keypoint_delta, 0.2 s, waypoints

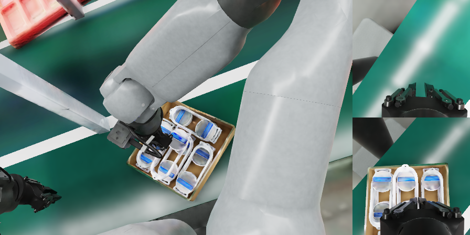R -224 768 147, -9 99 -14, -85 0 52, 5. L -513 760 31, 0 100 1, -78 -1 62, 20. Camera 865, -22 93 28, 97 23 0

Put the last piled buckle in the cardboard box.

R499500501495500503504500498 L499500500504501498497501504
